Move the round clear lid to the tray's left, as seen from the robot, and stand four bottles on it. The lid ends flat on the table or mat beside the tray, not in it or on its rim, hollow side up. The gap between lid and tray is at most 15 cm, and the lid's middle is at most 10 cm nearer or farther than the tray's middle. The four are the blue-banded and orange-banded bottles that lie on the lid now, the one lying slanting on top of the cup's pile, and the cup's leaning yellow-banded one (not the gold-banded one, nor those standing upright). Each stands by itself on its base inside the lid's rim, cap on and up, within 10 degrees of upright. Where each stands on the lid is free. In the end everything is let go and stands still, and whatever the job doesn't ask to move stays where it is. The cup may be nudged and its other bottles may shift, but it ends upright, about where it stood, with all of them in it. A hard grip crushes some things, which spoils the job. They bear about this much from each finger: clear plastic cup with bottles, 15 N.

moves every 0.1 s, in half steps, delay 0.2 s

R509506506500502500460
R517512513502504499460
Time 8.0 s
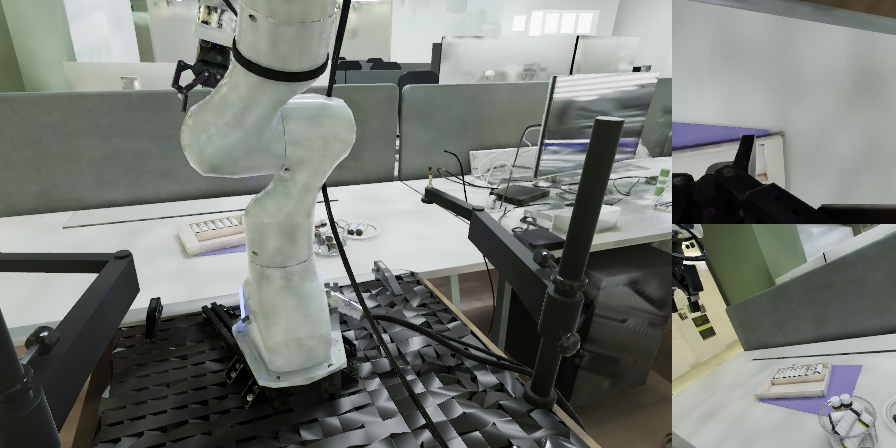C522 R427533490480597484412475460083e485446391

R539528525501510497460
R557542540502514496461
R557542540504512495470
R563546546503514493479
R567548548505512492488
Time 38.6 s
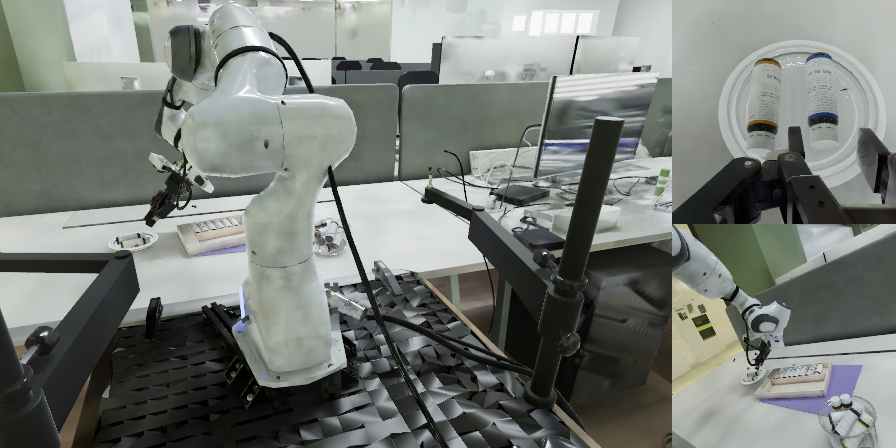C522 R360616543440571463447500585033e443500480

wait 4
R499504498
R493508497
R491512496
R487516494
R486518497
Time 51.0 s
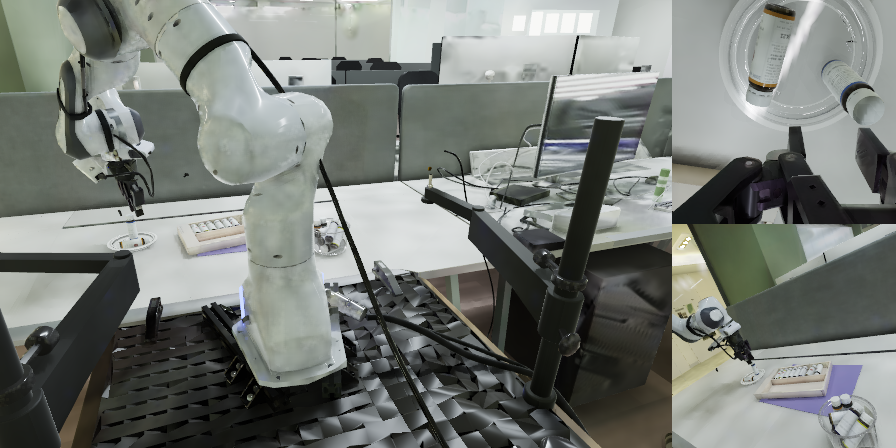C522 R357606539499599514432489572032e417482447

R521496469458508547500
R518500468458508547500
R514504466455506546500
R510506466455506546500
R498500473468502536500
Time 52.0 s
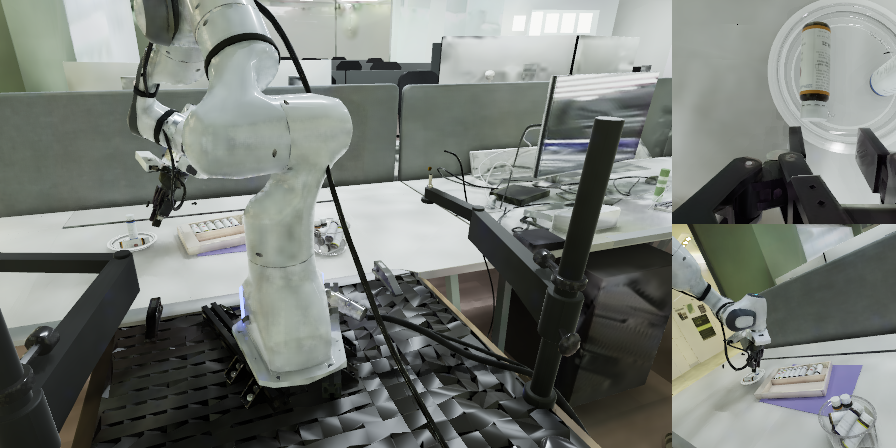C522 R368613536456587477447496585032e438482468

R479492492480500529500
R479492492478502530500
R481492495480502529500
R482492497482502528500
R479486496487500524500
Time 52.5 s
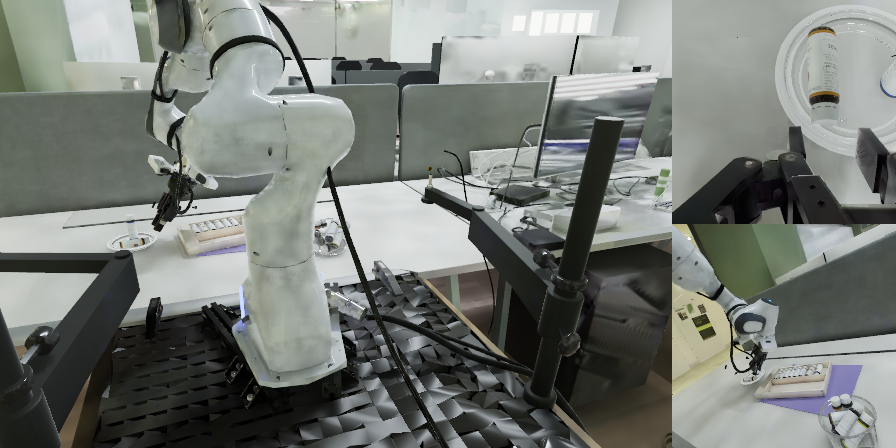C522 R369616535447579470450500587032e442486473

R475482497492498521500
R473478498494498518500
R472474496495498515500
R474474495495498515500
R475476494495498515500
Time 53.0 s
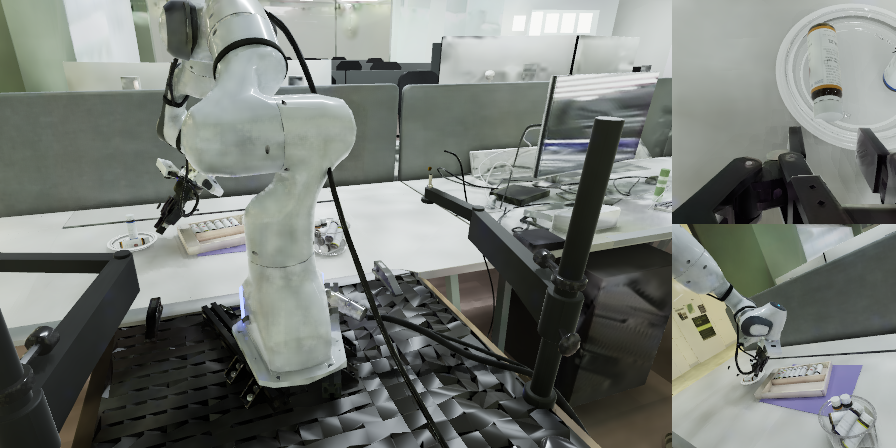C522 R370618535443575467452502587032e444489476

R482480497497498511500
R490488499498498508500
R497494499
hold
hold
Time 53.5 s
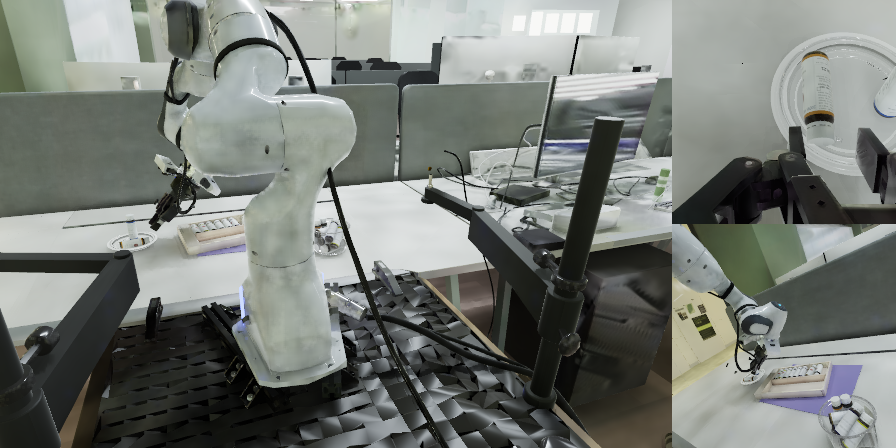C522 R367615534439571465451500587032e445489476

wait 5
R496504498
R491506496
R487508494
R482510494
R484512496
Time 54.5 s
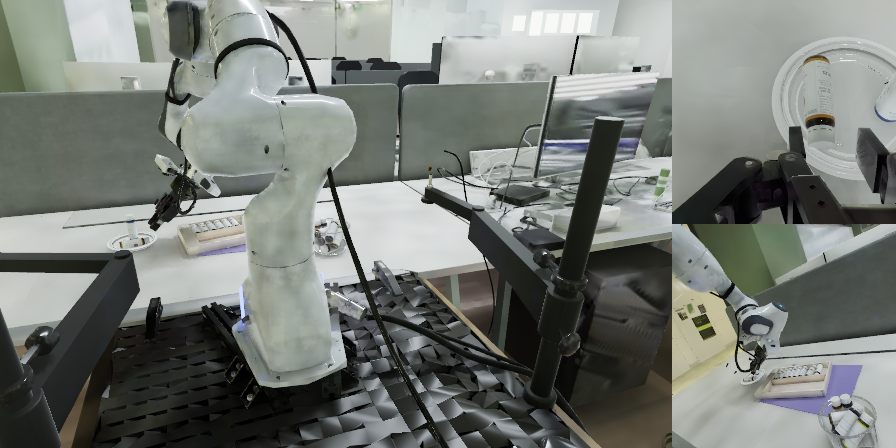C522 R366615534438570464450500587032e445489476

R482512497
R482514497
R483512499
R484514500
R484516500
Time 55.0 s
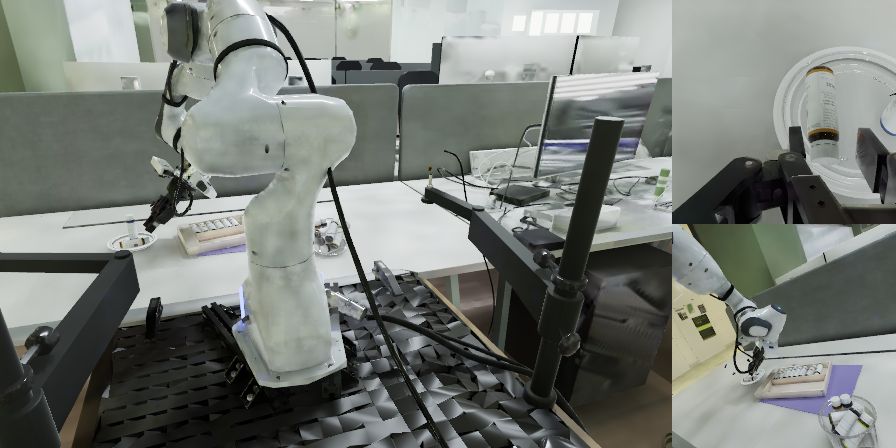C522 R364616532438569463449501586032e444490476

R485516502504502495500
R485520502504502495500
R485522502504504495500
R488522503504504495500
R488522503504504495500
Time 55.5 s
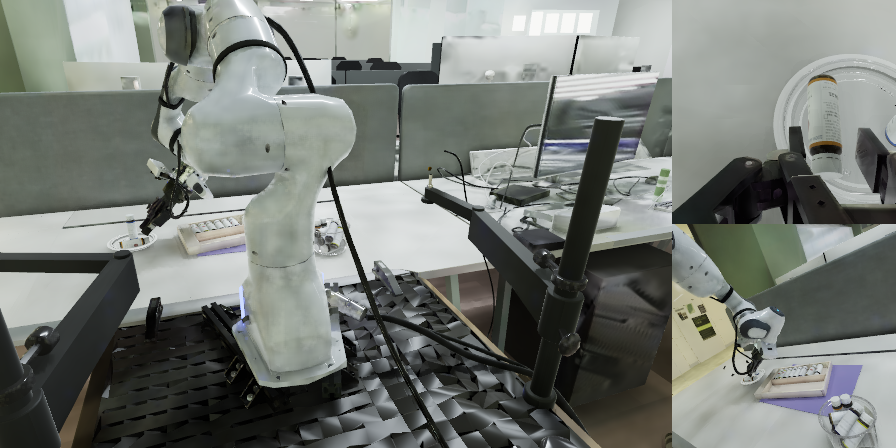C522 R361617531438569462448501586032e443492477

R488522503504504495500
R488520503504504495500
R485520502504504495500
R485520502504504495500
R485520502504504495500
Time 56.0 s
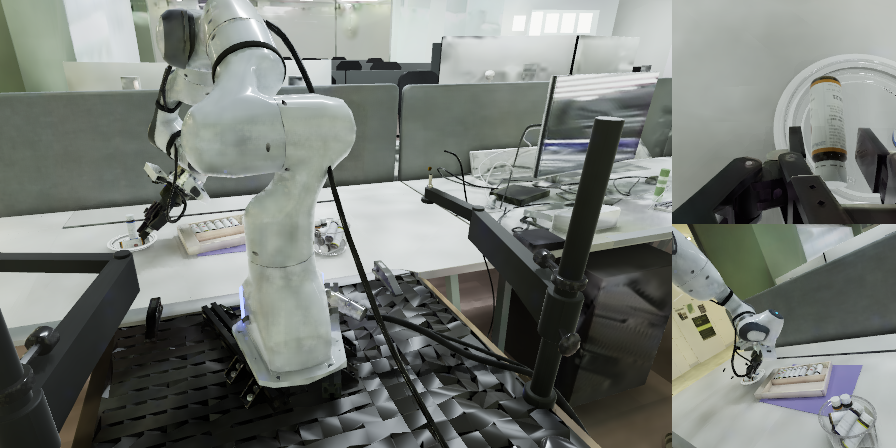C522 R360619530438569462448501585032e442493477

R485520502504506495500
R485522502502506496500
R488520503502506496500
R488522503504504495500
R486522504504504495500
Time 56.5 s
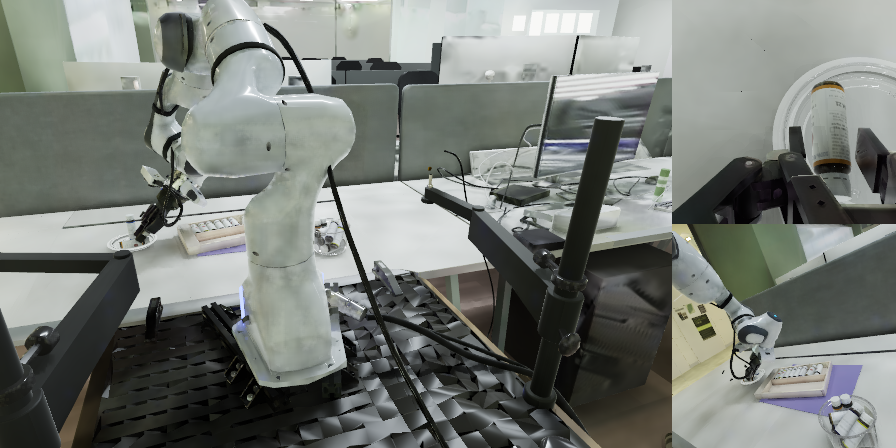C522 R357622528438569462448501586032e440495477

R486520504505504497500
R485520502505504497500
R485522502504504495500
R490518504504504495500
R491514505504504495500
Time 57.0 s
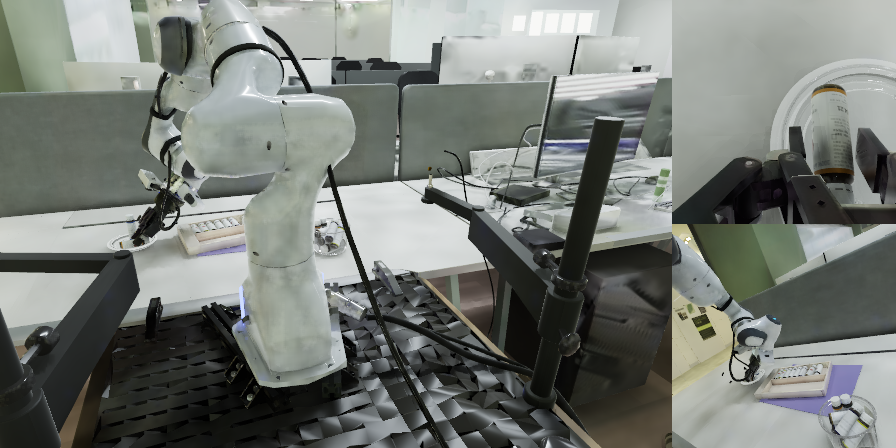C522 R356624527438569462448501586032e439496477

R495512508504504495500
R497510507504504495500
R497510507504504495500
R497510507504504495500
R498508504
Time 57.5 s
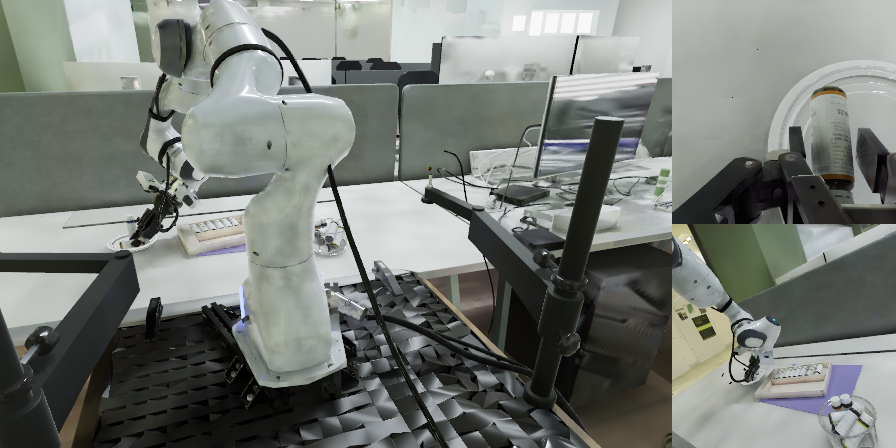C522 R355625527438569462448501586032e439497477

R499504503
hold
hold
hold
hold
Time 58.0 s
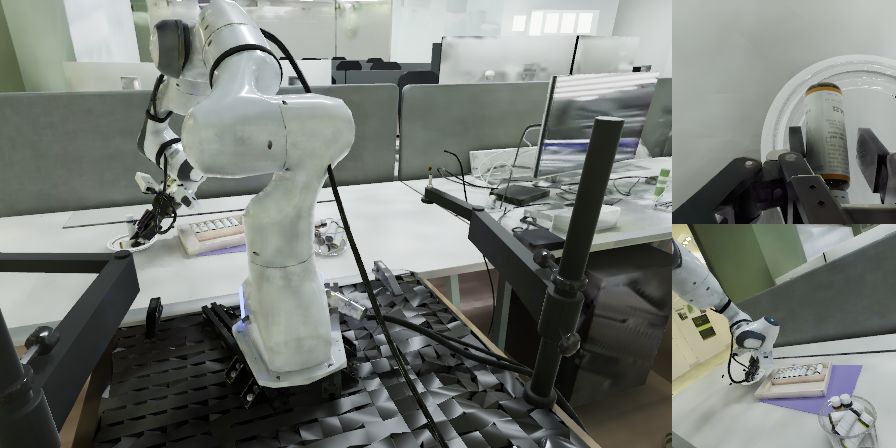C522 R354626528439571464449500586032e438498477

hold
hold
hold
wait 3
R501498497500500500468
R501498497500500500468
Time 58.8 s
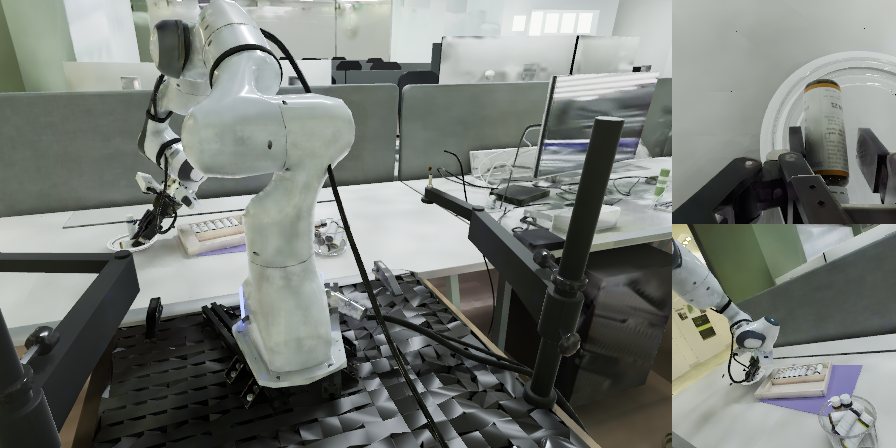C522 R354626528439571465450500587032e438498477

R501498497500500500471
R501498497500500500477
R501492497500500500477
R501486497500500500477
R501472497
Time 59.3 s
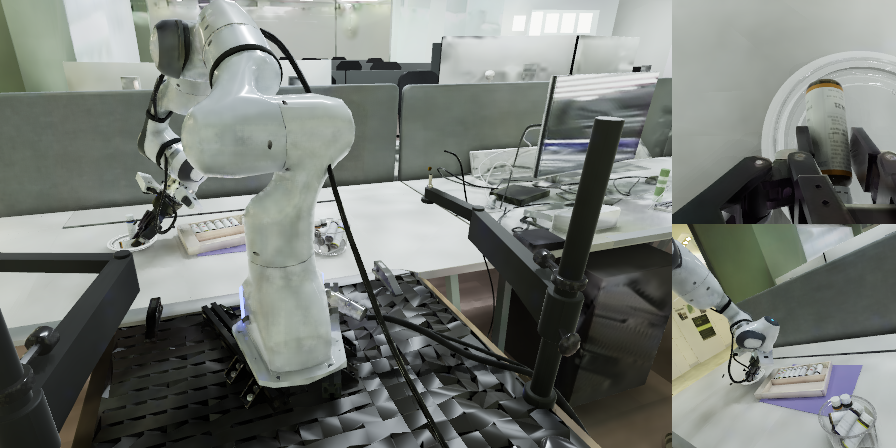C522 R354626528439571465450500587024e438497477

R501458497
R501446495501498497490
R504438491503498493490
R504440488509494485490
R508446486517492478490
R508456486524488467490
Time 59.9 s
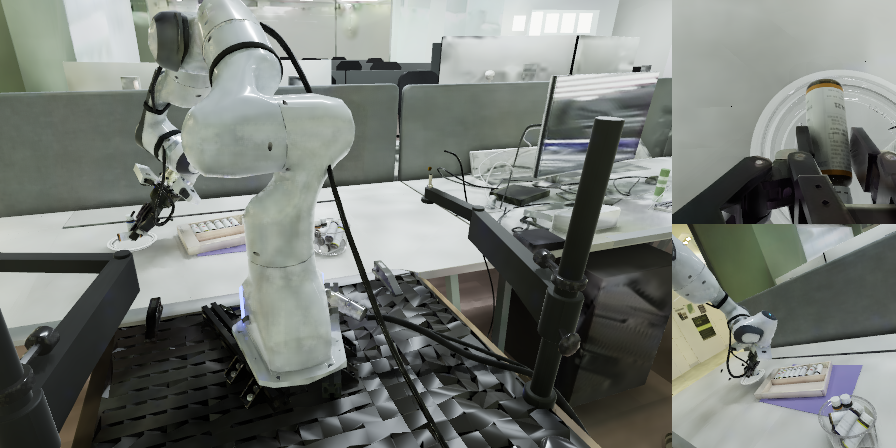C522 R353619530439572467451499587024e438493475

R509466488530488461490
R509472488535488458490
R508474490537488456490
R512476493537488456490
R511476495537488456490
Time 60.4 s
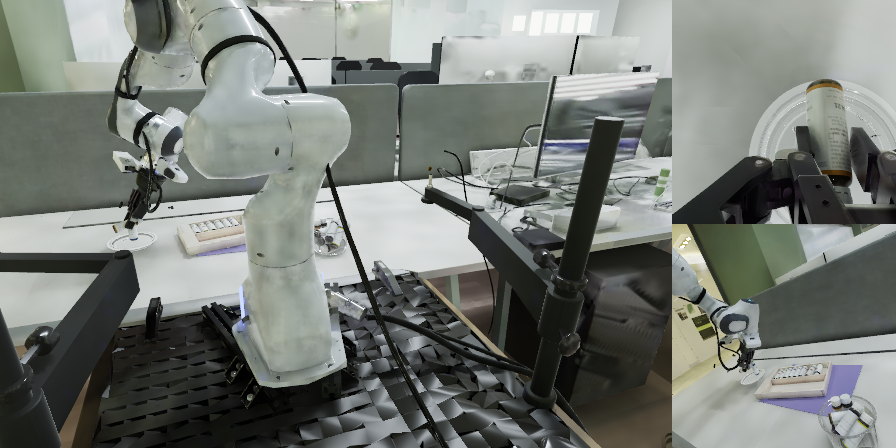C522 R352612530455586476445495584024e432485465

R510478501537488456490
R508480502537488456490
R502482503538488458490
R497486507538486458490
R494488509538486458490
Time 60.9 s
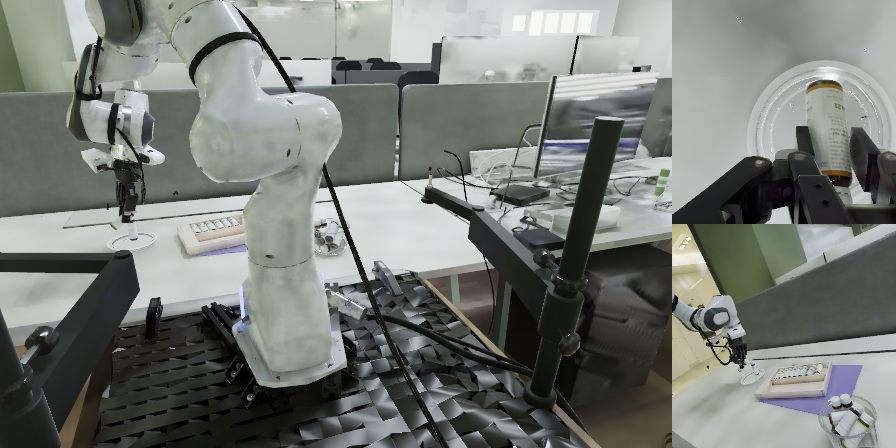C522 R351607529481598494438493578024e423480453

R488490512538486458490
R486494516538486458490
R484500519537486456490
R483506522537486454490
R484512524537488454490
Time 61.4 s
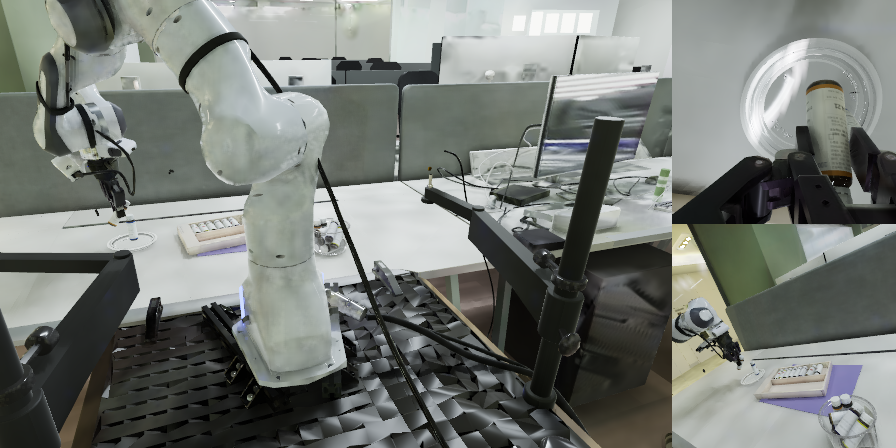C522 R349603529504599516431491572024e414481440

R484518524539488453490
R485524526539486453490
R485530526539486453490
R485532526539486453490
R485540526535488458490
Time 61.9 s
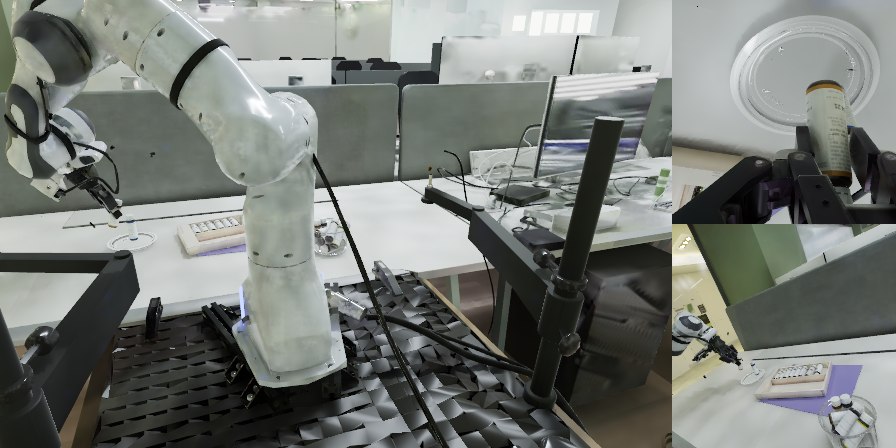C522 R346604529526589537425494566023e405491431

R485544526529488463490
R490538525523490472490
R493534523516492481490
R495528522512494485490
R497522518509496488490
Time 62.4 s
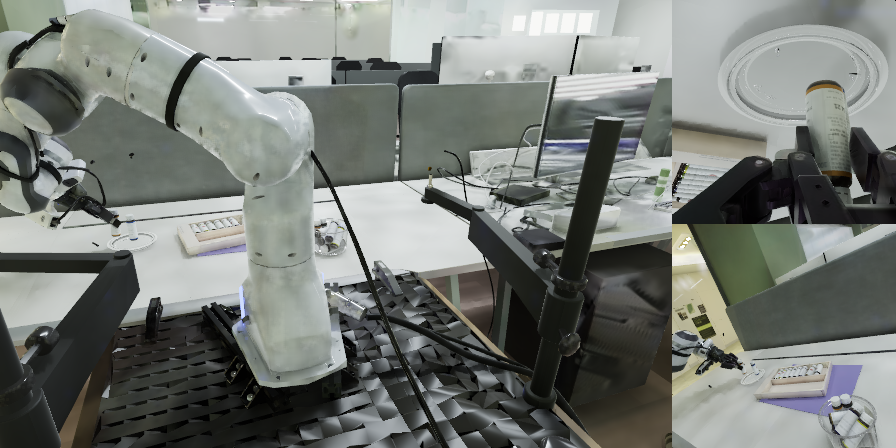C522 R345611530539576552421499561023e398505426

R497520514507496489490
R497520511505496490490
R497520511505496490490
R500522512504496491490
R500520512504498491490
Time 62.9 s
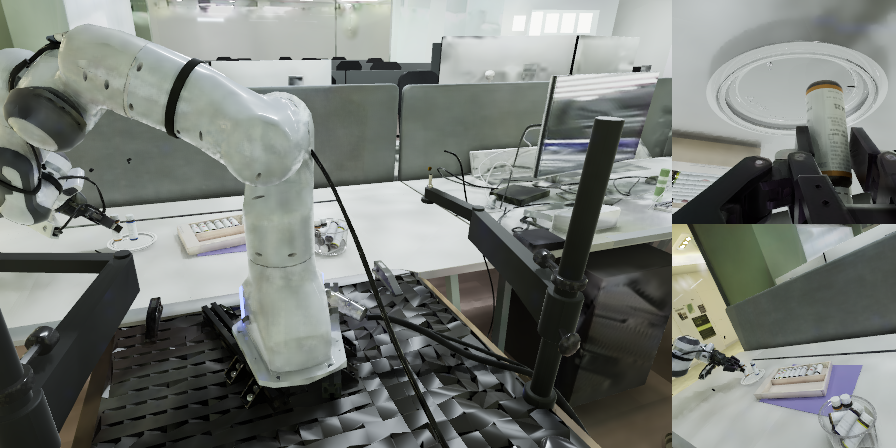C522 R344615531541573555421498561023e397510426

R500516512504498491490
R500512512504498491490
R501508509502496492490
R501508509502496492490
R501506509502496492490
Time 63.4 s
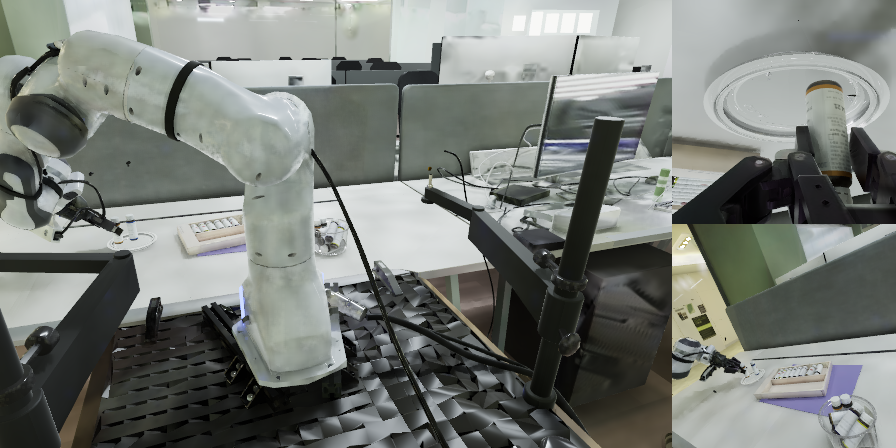C522 R344617532541572555421499561023e397512426

R501506509502496492490
R500508507501498495490
R500508504
R498506501
hold
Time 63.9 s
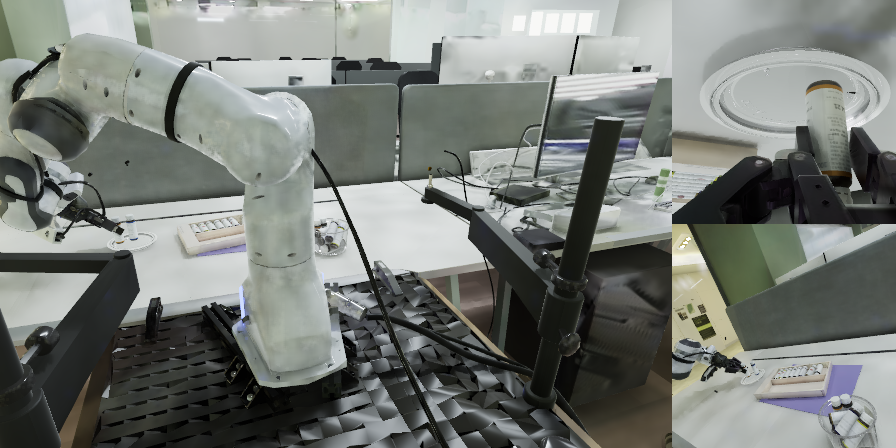C522 R344617533543570557420500560023e397514427

hold
hold
hold
hold
hold
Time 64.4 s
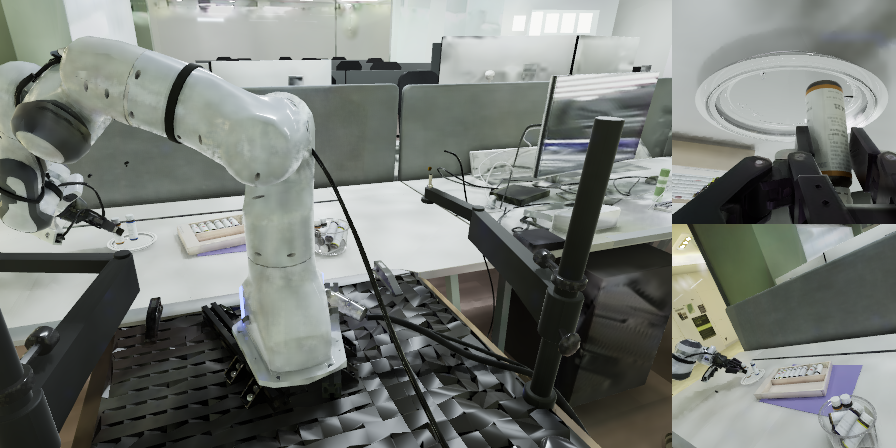C522 R344618533543570557420500560023e397515428

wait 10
R504504502
R504508510503500501490
R504510510
R501514509
R498512508
R495512508
R494510509
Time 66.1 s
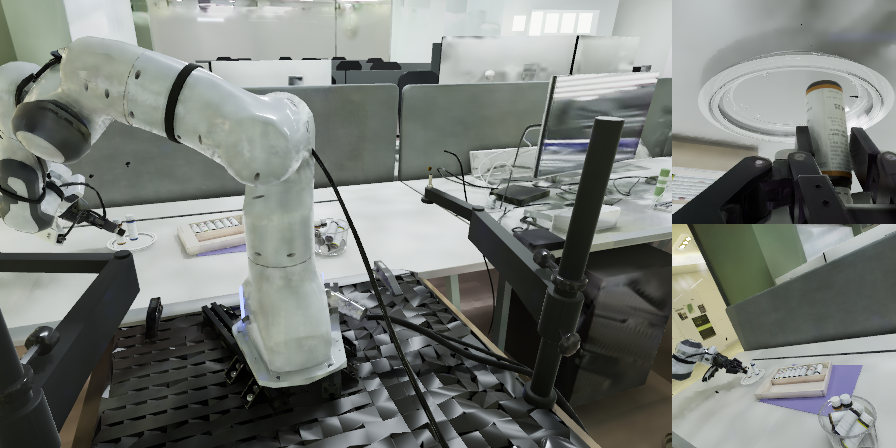C522 R345618533543570556420500561023e397515428

R495510510
R495510510503496501514
R495508510503496501514
R494508509503496501514
R494508509503498501507
R489500505
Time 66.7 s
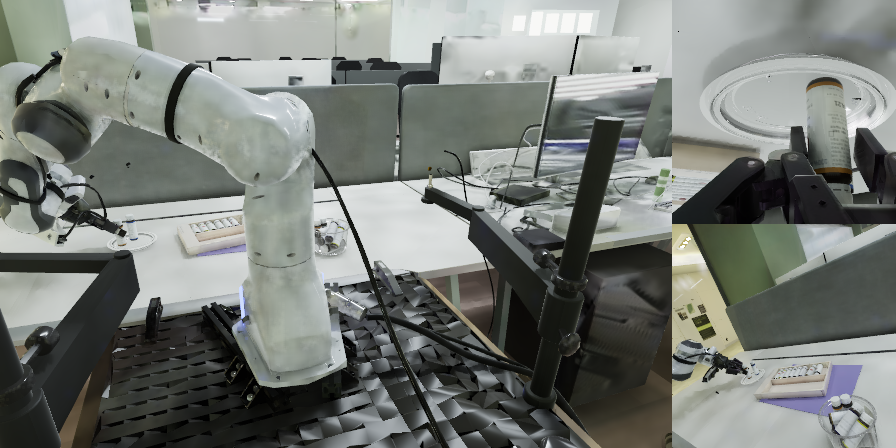C522 R345619533544570557420501561034e397515428

R487492501
R480474491
R477460481
R489442462498500501489
R502426445494500501489
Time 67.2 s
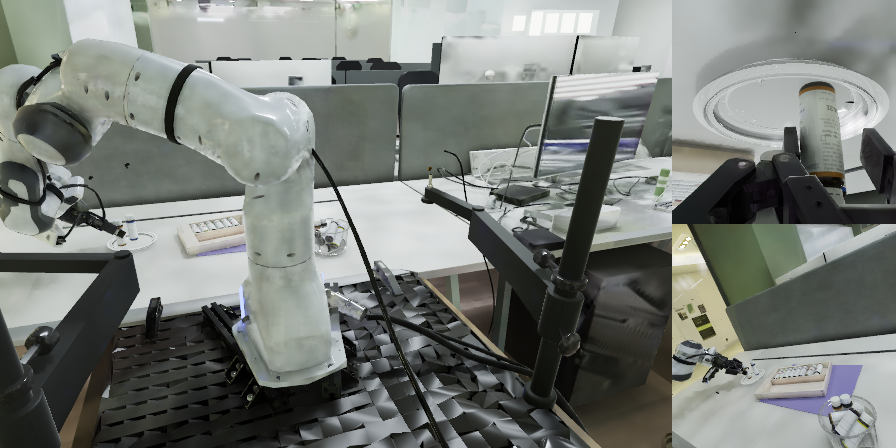C522 R343619533542570558420499560037e397515428

R536416421485502502492
R568410404479502504500
R588418399474500504500
R598430400473498505500
R602440402471496506500
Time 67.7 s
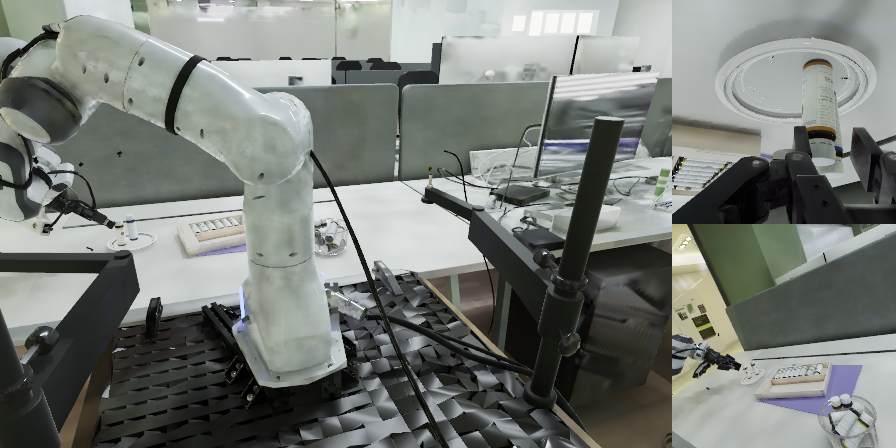C522 R343608526540573556420498560026e398504422

R586458419474496504500
R587460423474496504500
R586458426475496506500
R590456424474496507500
R574462436478496506500
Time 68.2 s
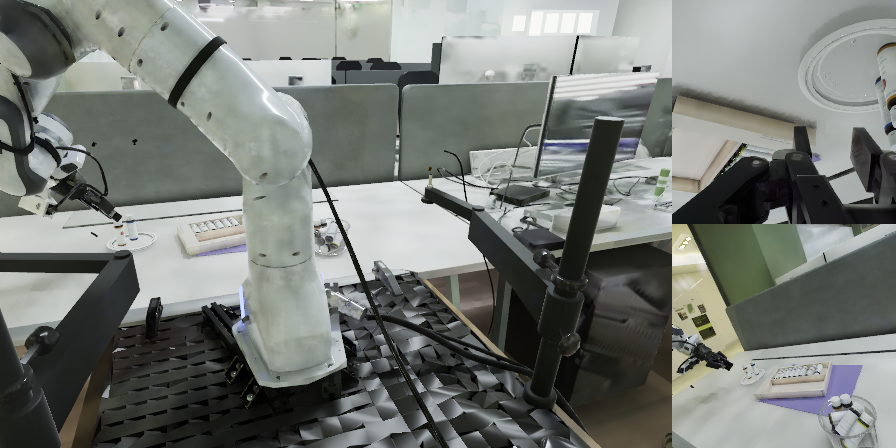C522 R355599514538580547420503560026e406484416

R582466445476494507500
R591470454475494508500
R600472460475494508500
R608478474475494508500
R609482483473494509500
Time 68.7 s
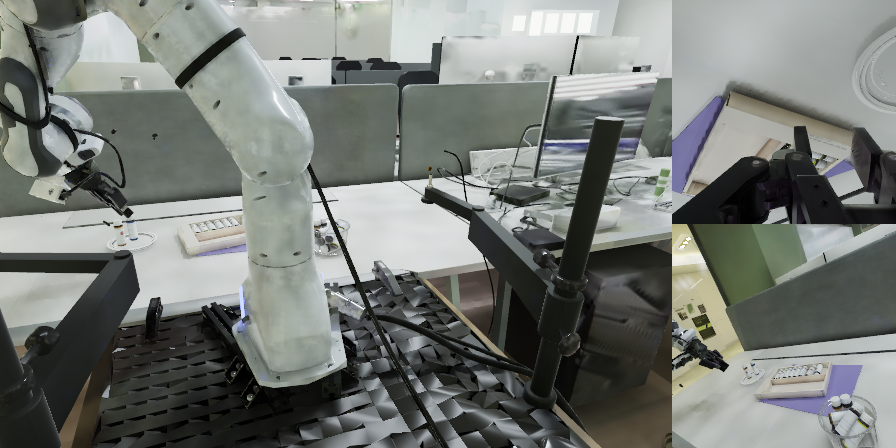C522 R365594508535585539420506560026e415471416

R612488492473496509500
R588492491477496509500
R586494494478496511500
R586494494477494512500
R595496498476494510500
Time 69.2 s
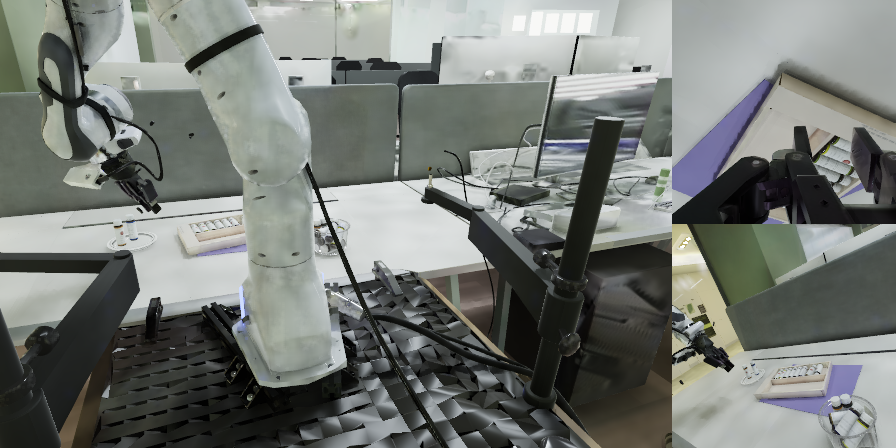C522 R383592509532590529420510559026e426462420

R580496496478496511500
R582496497477498512500
R583496494477498512500
R589498497475498513500
R573498493478498514500
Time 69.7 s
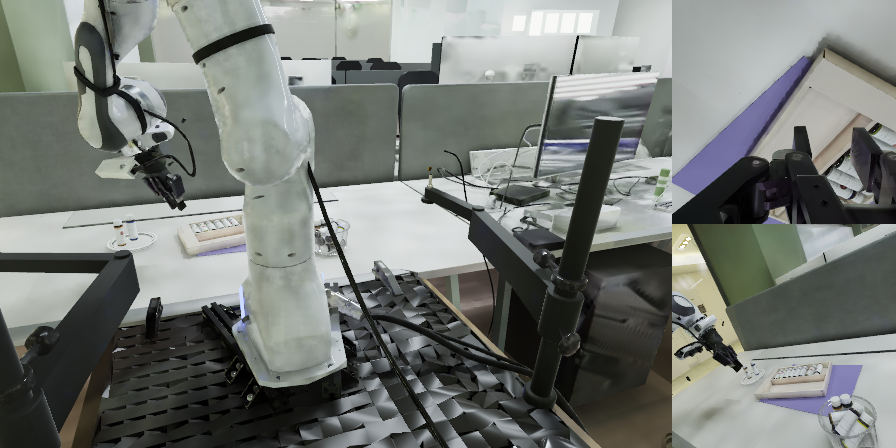C522 R399592513529593521418513556026e435456426

R574500495478498514500
R579500494476498515500
R585500497476498515500
R570500495481498514500
R571498494479498515500
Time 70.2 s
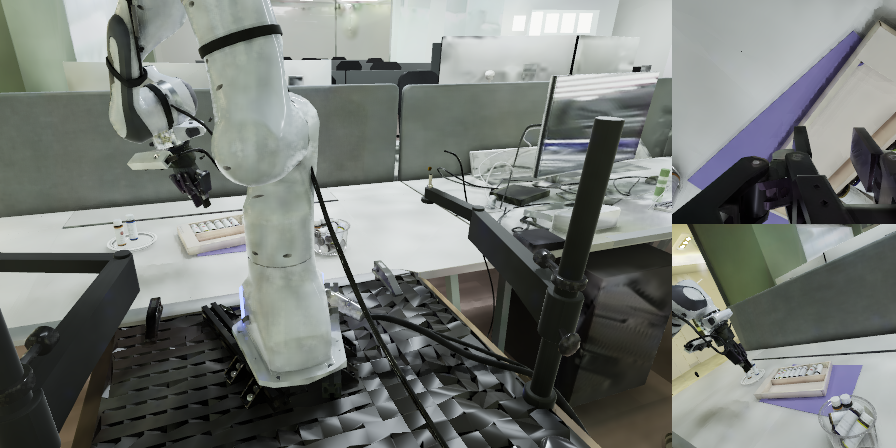C522 R414592517526596511418516554026e442454430

R571500494479498515500
R581500495476498515500
R566500493480500513500
R569498491478500514500
R571498489475500513500
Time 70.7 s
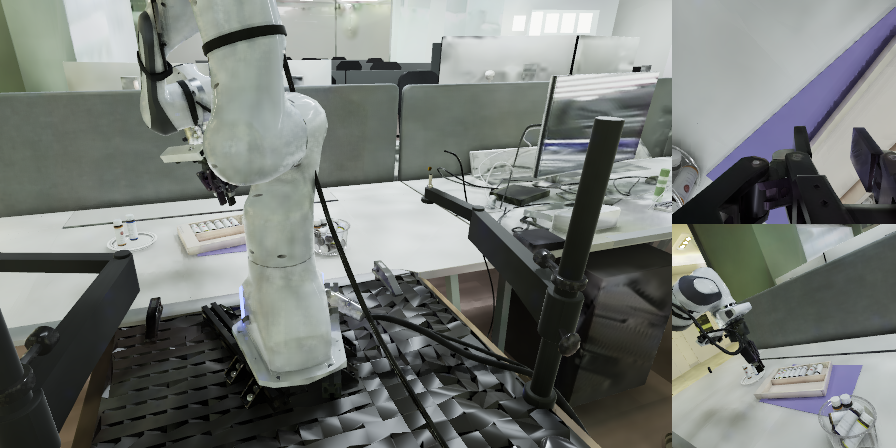C522 R429592521522598502417517552026e447453434

R577498493473498514500
R561496493477498512500
R560496498478498514500
R562500502477498512500
R570504507475500513500
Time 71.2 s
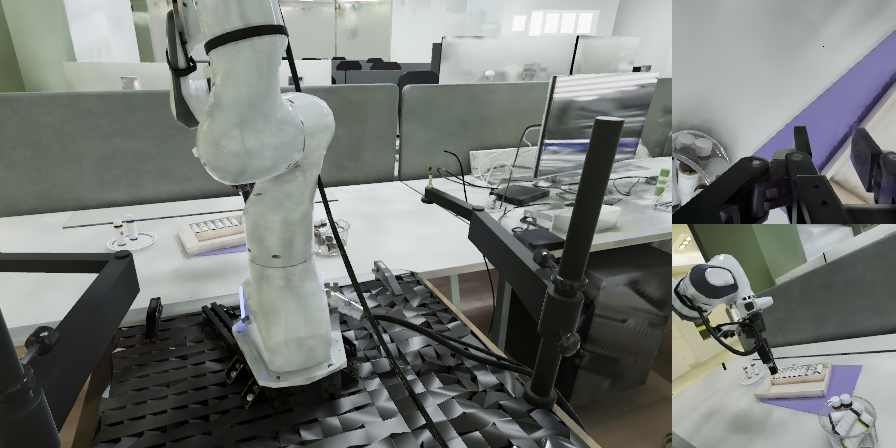C522 R445593523518598493416519550026e451453438

R557506505478500511500
R560510510478500511500
R561516512477498512500
R569520517475498513500
R555518513478498511500
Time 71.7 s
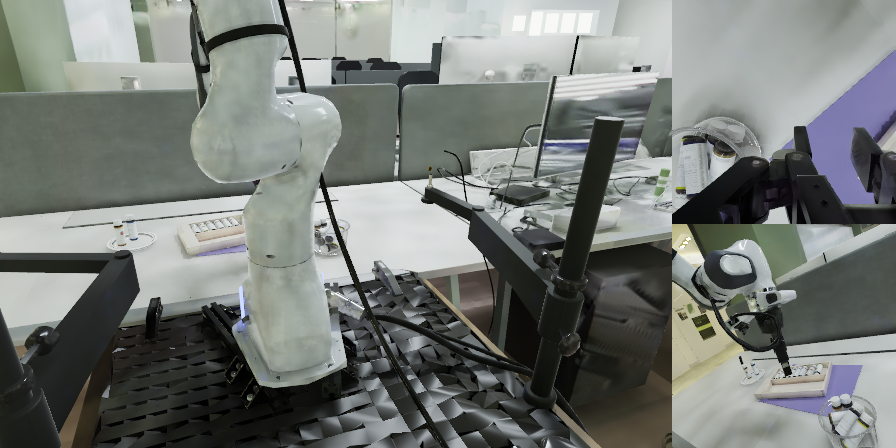C522 R459592526514598483415520549026e453454443

R557520517478498511500
R556520519478498511500
R563522522477498512500
R550520521480500513500
R555522520480500513500
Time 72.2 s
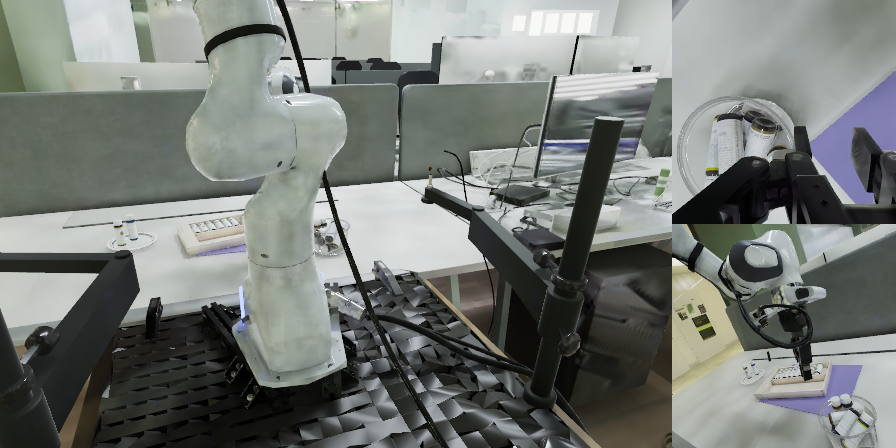C522 R473595529511596473414523546026e453459452

R557522524479500515500
R561522526479498515500
R550520524481500514500
R542518523482500513500
R530516519485500514500
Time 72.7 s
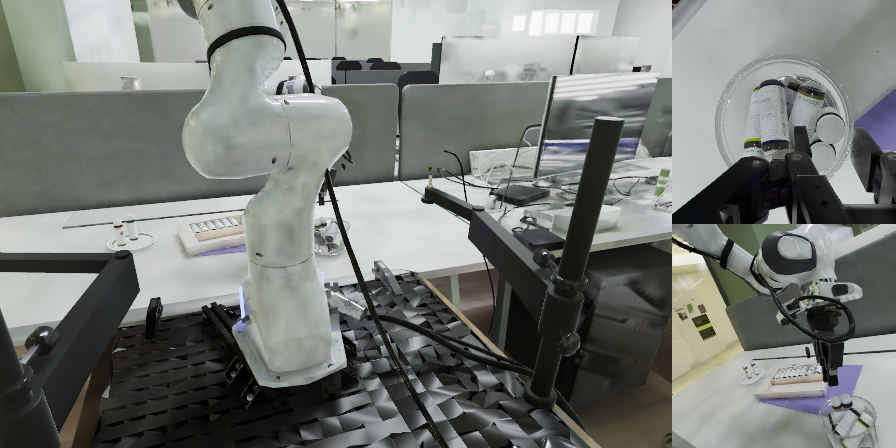C522 R488598533508593463413525543026e455467463

R523514519487498513500
R517512516488498512500
R511508514489500513500
R506506510491500512500
R501506509491500512500
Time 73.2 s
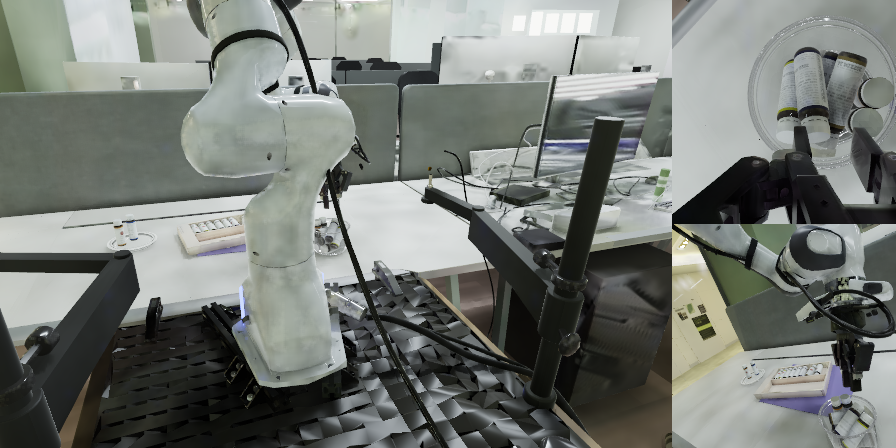C522 R498601536507590457413526541026e459474471

R500504507493500511500
R498504508494500513500
R499504505494500513500
R496502505494502513500
R490500504496502512500
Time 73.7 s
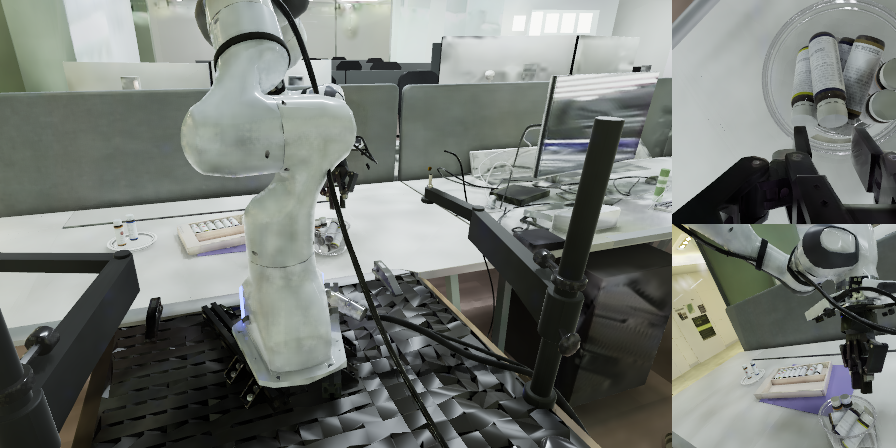C522 R502602538506588454412527540026e460477474

R485500502496502512500
R479500501497500511500
R478498499497500511500
R478498499497500511500
R486498499498502508500
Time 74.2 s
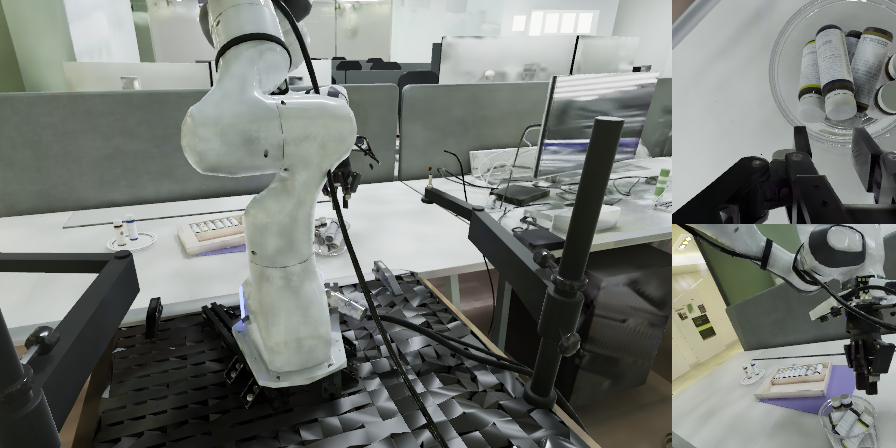C522 R503602539505588453412526540026e462479475

R493498500499500505500
hold
hold
hold
hold
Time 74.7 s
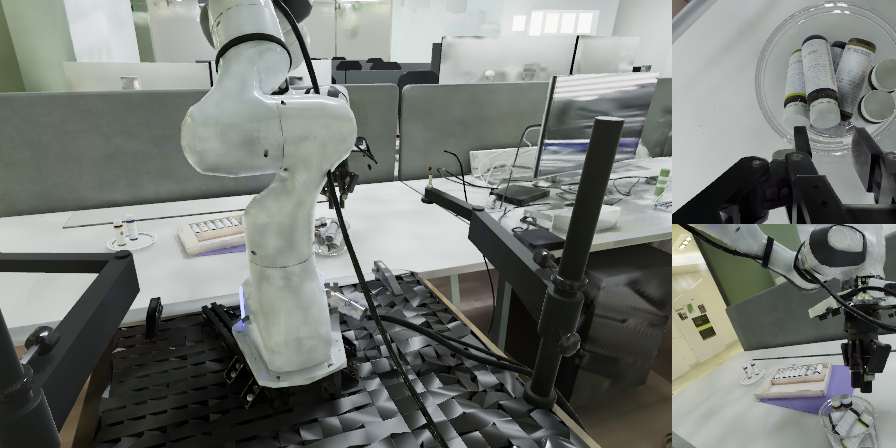C522 R500602538501588452411523540026e462479476

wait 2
R498504497498498501500
R496508493499496503500
R494512490498494504500
R492514486499492505500
R490514487499492505500
R490516487498494504500
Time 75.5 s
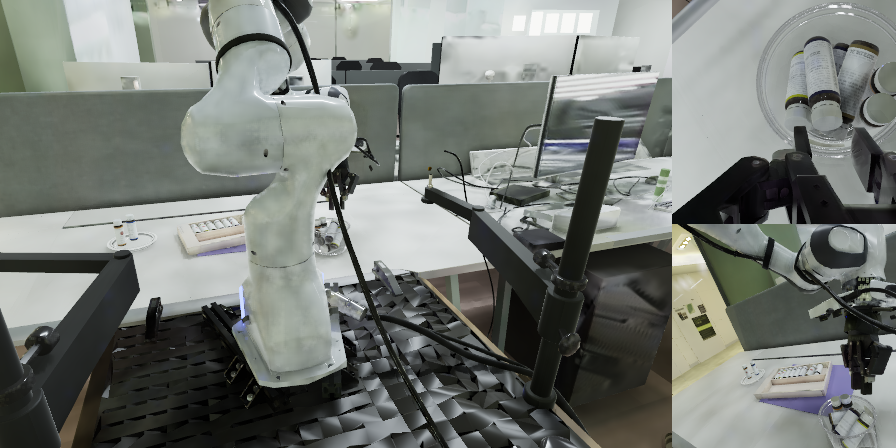C522 R501603538501587451410522538026e462480476

R491518485
R493516485
R495518484
R497518483
R496518486
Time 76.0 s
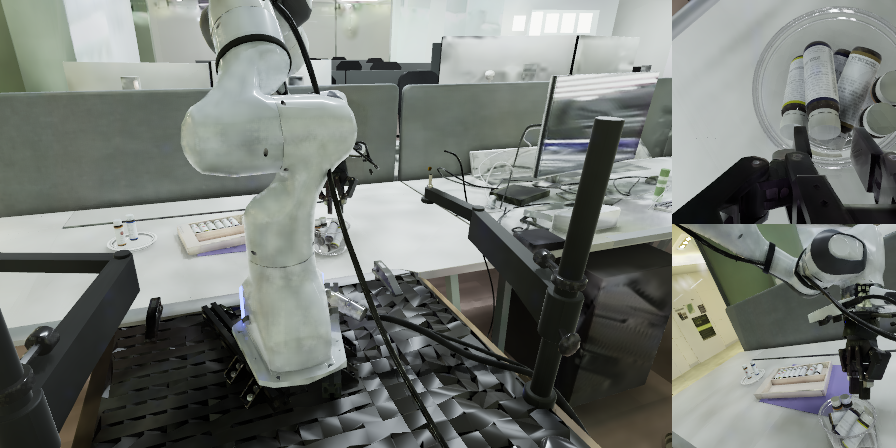C522 R500605536501586449409521534026e461481477

R496520486
R497522488
R498522489
R499524491505498501500
R499526491507498500500
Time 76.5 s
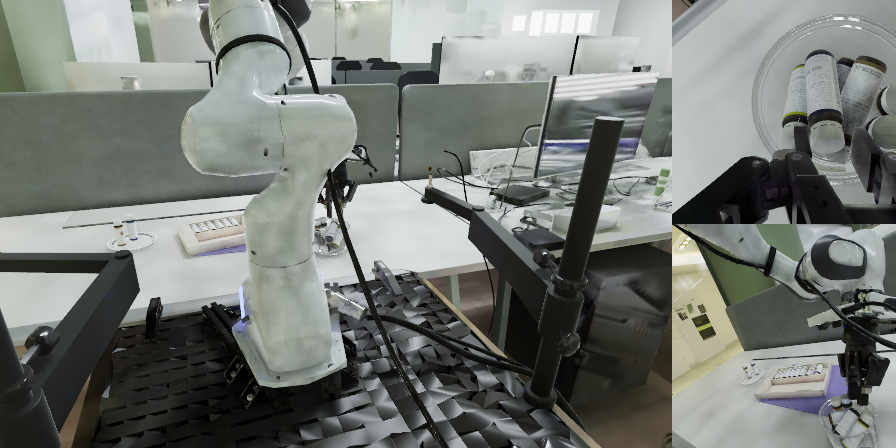C522 R499607534501585448408521534026e461481477

R499522494507500500500
R500516496507500500500
R501512497
R501510497
R499508498
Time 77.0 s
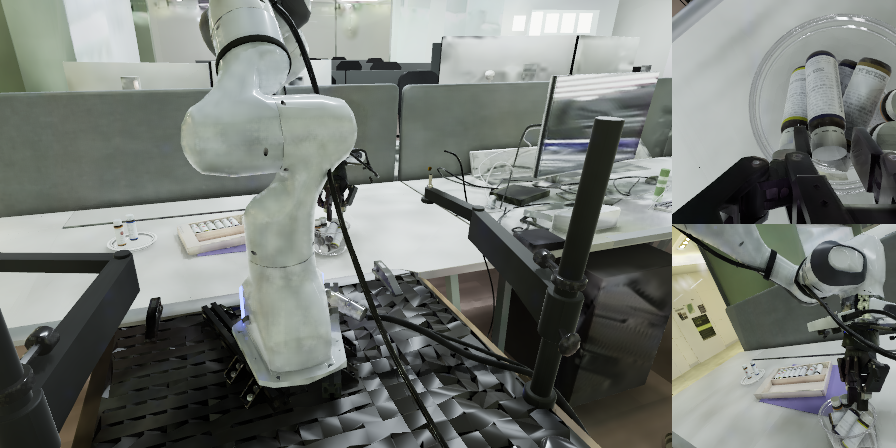C522 R499609533500585448408521534026e461482477

R499508498
R498506497
R498500497
R497498495
R497498495
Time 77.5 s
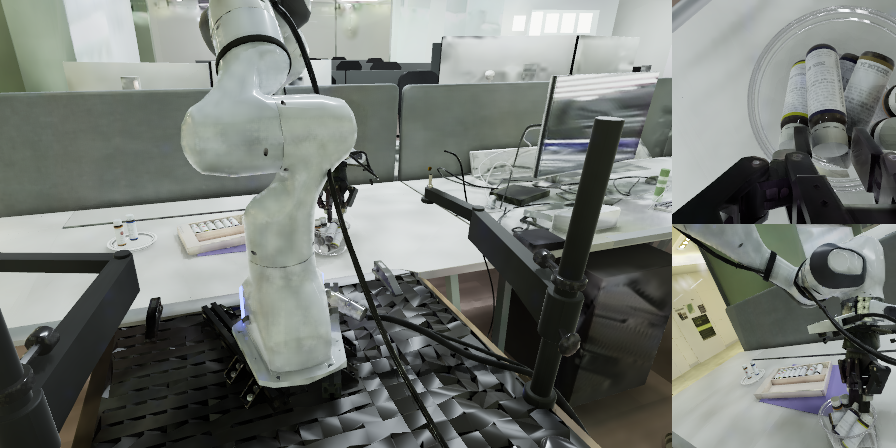C522 R500611533501586450408521534026e461481477

R497498495
R497498495
hold
hold
hold
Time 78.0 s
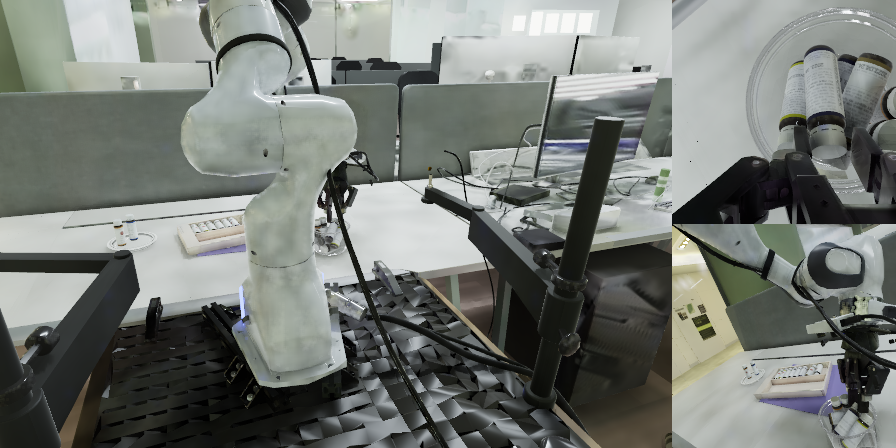C522 R499610533500587451408519535026e461480476

hold
R502500499497500499474
R502500499497500499474
R502500499497500499477
R502500499497500499479
R502496499497500499479
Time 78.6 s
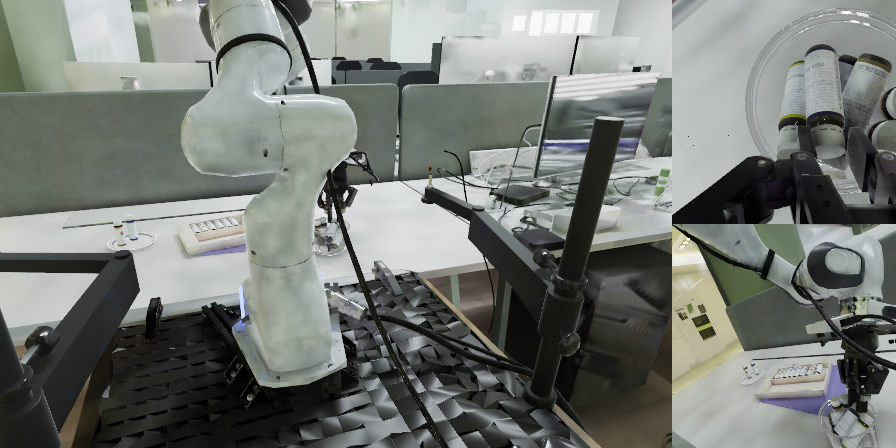C522 R499610533500587451408519535021e461480476

R500490500497500499479
R500476500
R499464503
R498436504
R499410510
R500404512
R501408513
R504434510
